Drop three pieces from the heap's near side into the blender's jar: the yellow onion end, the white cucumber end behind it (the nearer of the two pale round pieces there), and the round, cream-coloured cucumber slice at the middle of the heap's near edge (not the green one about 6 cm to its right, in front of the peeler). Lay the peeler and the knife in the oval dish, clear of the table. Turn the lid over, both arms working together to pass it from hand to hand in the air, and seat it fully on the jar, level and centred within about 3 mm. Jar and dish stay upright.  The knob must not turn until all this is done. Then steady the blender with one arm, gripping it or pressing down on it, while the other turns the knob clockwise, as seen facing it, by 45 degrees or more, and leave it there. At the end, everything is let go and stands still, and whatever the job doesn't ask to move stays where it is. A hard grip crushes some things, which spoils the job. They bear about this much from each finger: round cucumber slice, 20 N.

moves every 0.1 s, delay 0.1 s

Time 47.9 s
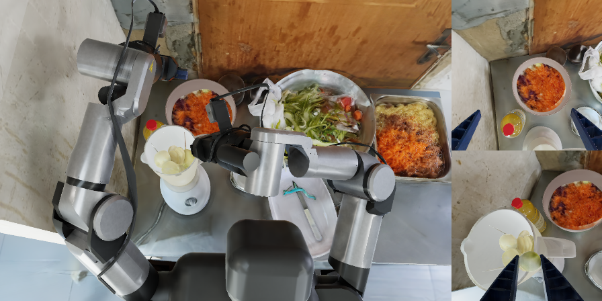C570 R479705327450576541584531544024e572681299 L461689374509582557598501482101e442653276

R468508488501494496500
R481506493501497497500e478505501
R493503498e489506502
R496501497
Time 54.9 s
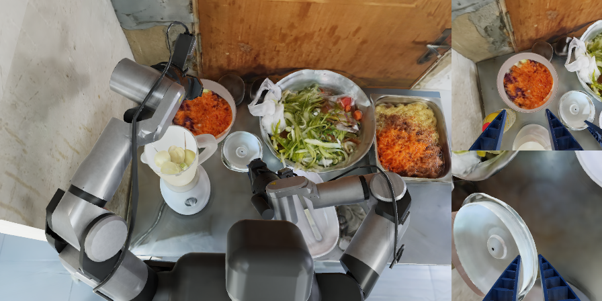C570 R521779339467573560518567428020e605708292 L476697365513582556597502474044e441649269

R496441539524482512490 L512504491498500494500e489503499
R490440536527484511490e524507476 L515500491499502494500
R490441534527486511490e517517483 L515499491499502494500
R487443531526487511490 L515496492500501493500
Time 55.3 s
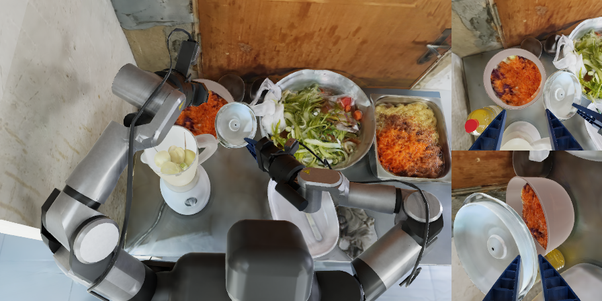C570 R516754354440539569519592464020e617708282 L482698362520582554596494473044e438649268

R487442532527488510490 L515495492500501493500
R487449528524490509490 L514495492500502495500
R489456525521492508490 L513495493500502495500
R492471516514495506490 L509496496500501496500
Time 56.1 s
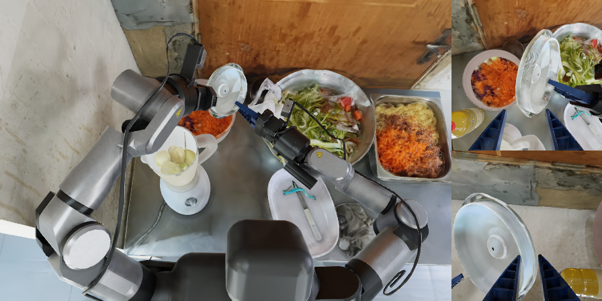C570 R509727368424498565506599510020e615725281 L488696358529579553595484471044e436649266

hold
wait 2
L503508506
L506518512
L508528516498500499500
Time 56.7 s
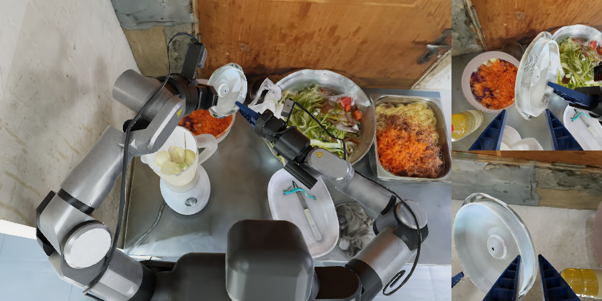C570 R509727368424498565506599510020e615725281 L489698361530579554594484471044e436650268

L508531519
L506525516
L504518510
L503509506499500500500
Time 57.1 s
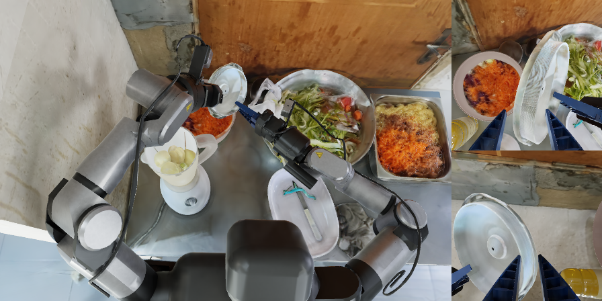C570 R509727368424498565506599510020e615725281 L492708367531579553594482472044e439652274

L501506503
L500502502
hold
hold
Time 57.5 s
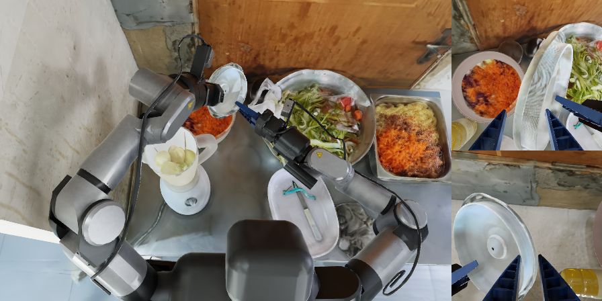C570 R509727368424498565506599510020e615725281 L492709368531580552594482472044e440653275

hold
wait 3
L500500500500500500460
L500500500500500500460
L500500500500500500471
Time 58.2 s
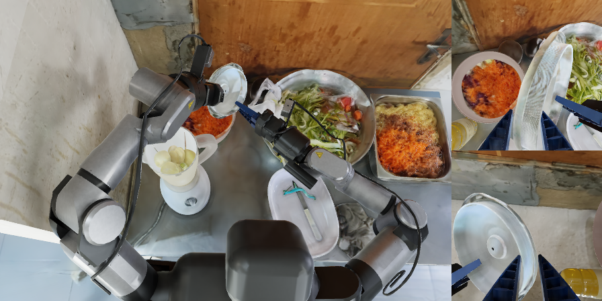C570 R509727368424498565506599510020e615725281 L492709368531580552594482472024e440653275

L500500500500500500477
L500500500500500500477
L500500500500500500477
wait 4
R500500499500500500515
R500500499500500500515
R503500497500500500513
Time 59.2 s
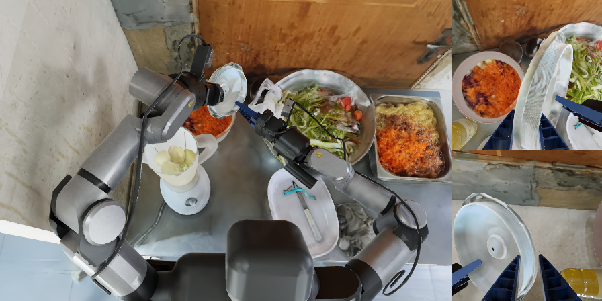C570 R509727368424498565506599510032e616725280 L492709368531580552594482472024e440653275

R506500495
R516501486
R525501477
R526499473496496504500 L501494494506505505490
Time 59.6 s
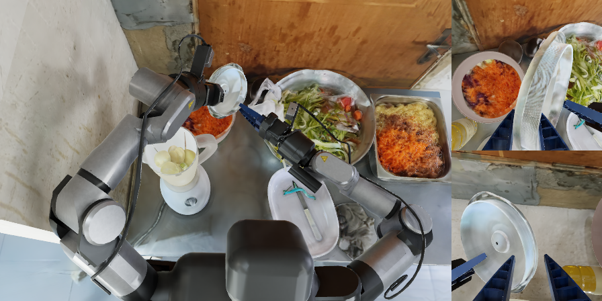C570 R515726363424498565506599510034e619725275 L492709368531580552594482472024e439652273

R522495472492492508500 L501487489511510510490
R517489474487488512500 L502475481519517516490
R511485474484485515500 L502469477524522521490
R508482477484484517500 L504465473526524523490
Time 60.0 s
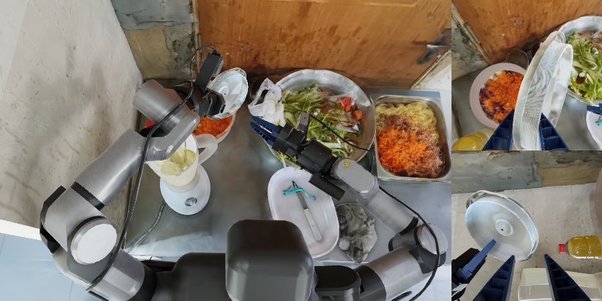C570 R521722350414494551489599493034e625727267 L493701361527572564586513450024e436649264

R506482478484483518500 L504465473526524523490
R504481481486482518500 L504466472526524523490e475501466
R503480483488482518500 L504467471526524522490e470507470
R502477485491482520500 L507467468526525522490
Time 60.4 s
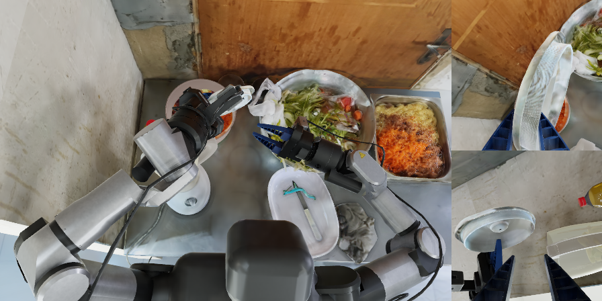C570 R522714341407479529470590467034e623731267 L494688350530554578553559439024e427648250

R501475486494481521500 L507467467525524522490
R501474489497482523500 L506468465525524521490
R500473491499482524500 L506468463525525521490
R499474492502483525500 L507470463524524520490
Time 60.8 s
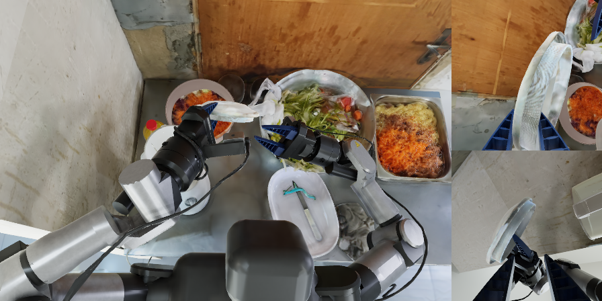C570 R523703335413450506454575453034e613740274 L496675336544537582507589455024e413656243

R498473494504485525500e450526526 L507471465523523519490
R498481497503490518500e460518519 L505480474516516513490
R499486499502493512500 L504487483509509506490
R500493500501497505500 L502494492504504503490
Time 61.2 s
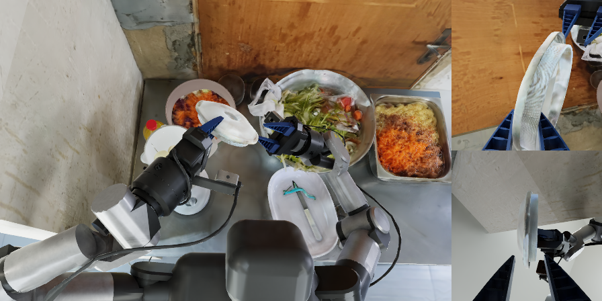C570 R523696333430429490443563448034e599748282 L498667326557528577480596479024e404665243

R499497500 L501497497
hold
hold
hold
R496493499500500500487
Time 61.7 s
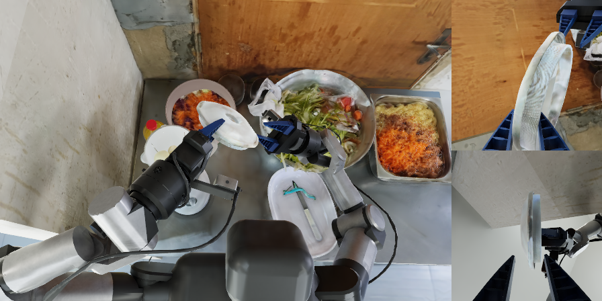C570 R523695333431429490443563447034e597748283 L498667325557528577479596480024e403666243

R491488498500500500487
R486482496500501500492
R484479495
R487483494500500499500
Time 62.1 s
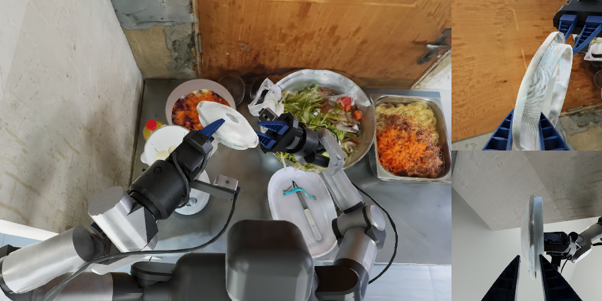C570 R518689333430429492442563448021e597748283 L498667325557528577479596481024e403666243

R491487496
R495492497
R496495498
R498498499
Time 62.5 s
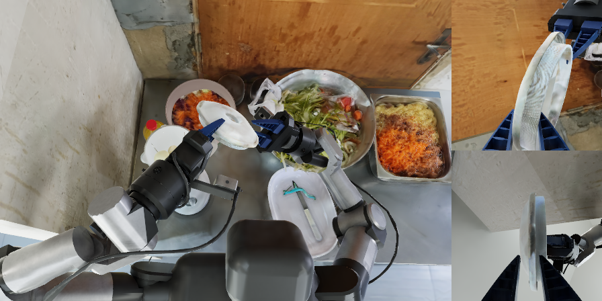C570 R515686332430429492443563448021e597747284 L498666325557528577480596481024e403666243

R498498499
R499498498
R499498498
R499499498
R499499498
R499499498
R499499498
R499499499500500500479
R500500500500500500479
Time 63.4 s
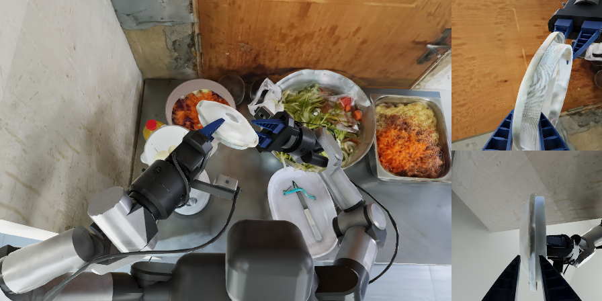C570 R515686332430430492443563448010e597747284 L498666325557527577480596481024e403666243

R500500500500500500491 L500503500
R500500500501500500495 L500503500
R500500500501500500495 L500503500
R500500500500500500495 L499502500
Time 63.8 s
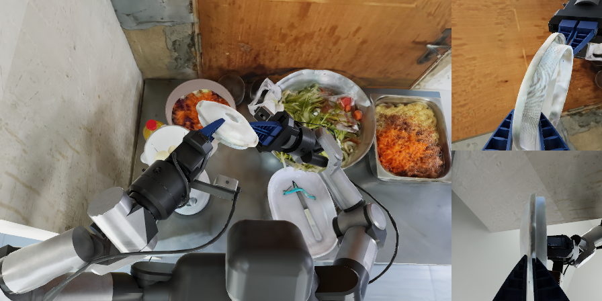C570 R515686332430430492443563448005e597747284 L498666325558527577479596481024e403666243

L499502501
L499502501
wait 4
L500502500500500500521
L499502500500500500521
L499501500500500500518
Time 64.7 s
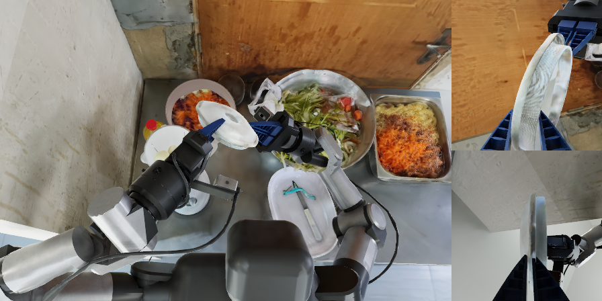C570 R515685332430429492443563448005e597747284 L498667325558528577479596481041e403666243

L498497499
L497496497
L497496495
L488491482
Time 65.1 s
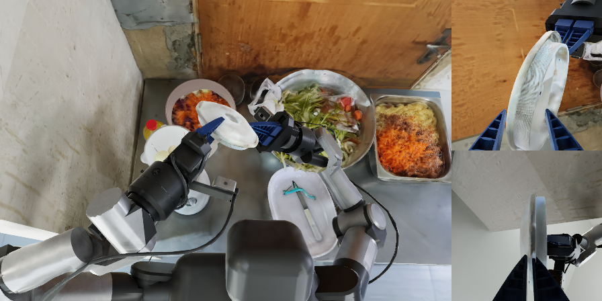C570 R515685332430429492443563448005e597747284 L497667324557528577479596481044e401669243

L479487471
R495503500502502496496 L479486466499500499500
R489505499504504493495 L481488467497500499500
R478507497507507486495 L494495482492499498500
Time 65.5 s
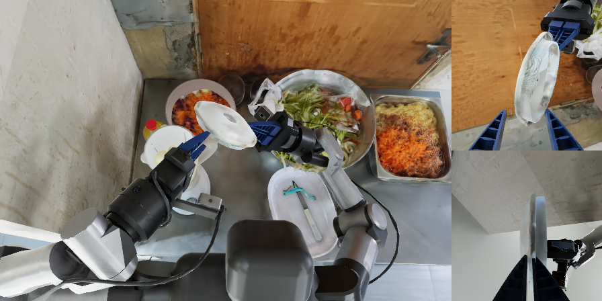C570 R513687332426433493444567451005e599744284 L488664312556531576479595477044e398673243

R470510496509509480495 L506503497488498498500
R467512493511511477496 L511512509486496499500
R466513492513511477495 L512515513485495499500
R465514489514510478496 L513519516484495498500
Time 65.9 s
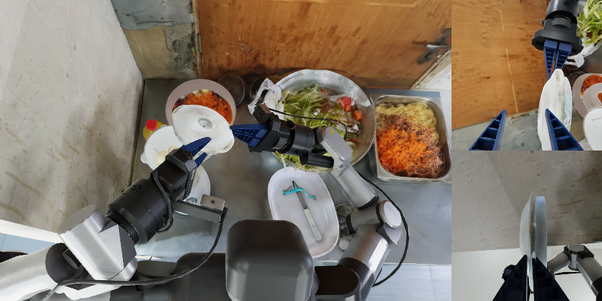C570 R500693331408460499462588470005e605735285 L492667313554544571482589458044e403666241

R465514489515509479496 L513520518484494498500
R466515486515508479496 L512521519484493499500
R467515487515508480496 L512520519485493499500
R476510488512505486496 L509516515489495499500
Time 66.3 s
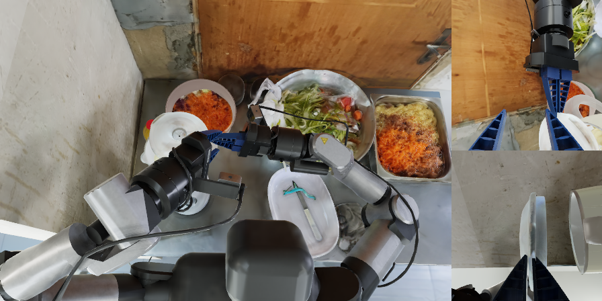C570 R486700328401489507488599493005e609722287 L498675320550558564489578438044e412657241

R484506490508503491496 L505511511493497500500
R493503496503502495496 L502504505497499500500
R497500497
hold
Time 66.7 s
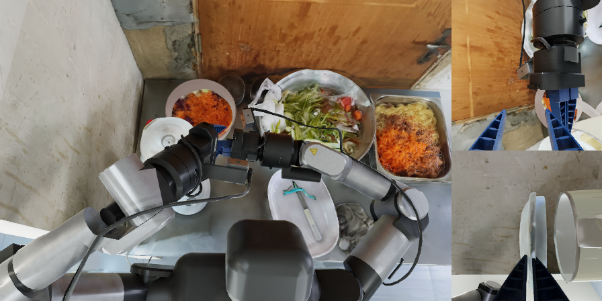C570 R482701326401496510496600500005e610713289 L499678322548562562490574433044e417653243

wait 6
R500503500
R500507500
R500513500501501500496
R500517500501502499496
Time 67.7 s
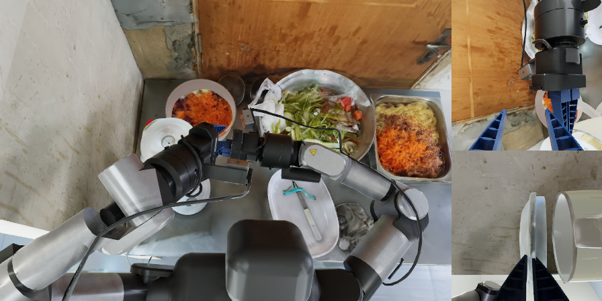C570 R482704326401496511497600501005e610714289 L499678322548562562490574433044e416653243

R500518499
R501518500500501499496
R501515500
R500512500499501499496
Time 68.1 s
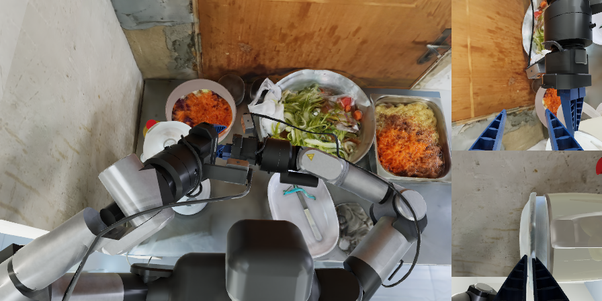C570 R483709326401497512498600502005e611717288 L499678322548562562490574433044e416653243

R500509500
R500508500
R500508500
R500508500
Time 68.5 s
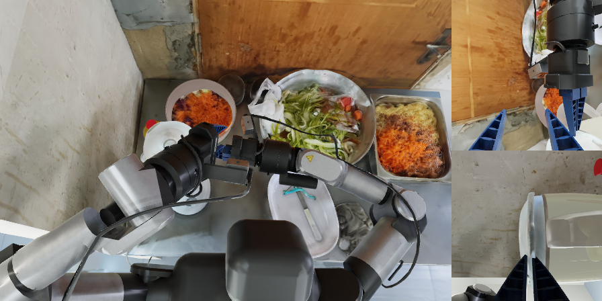C570 R482711326401498513498600502005e611717288 L499678322548562562490574433044e416653243

R501504500
hold
hold
hold
R501500500500500500514 L500500500500500500511
